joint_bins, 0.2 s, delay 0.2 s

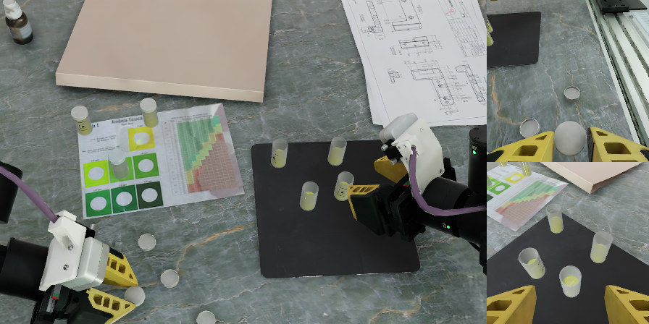R joints 13 72 16 22 -28 -16, 282 -158 73, 61 62 -50, 70 -71 -3, 47. L joints -8 68 19 -24 62 72, 136 124 72, -5 -90 -44, -100 6 -1, 22. Camera -112 2 711, 55 -1 -83, 0 -100 1

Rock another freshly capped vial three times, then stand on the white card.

124 127 125 128 125 126 130 128 128 128 128 128 128 0
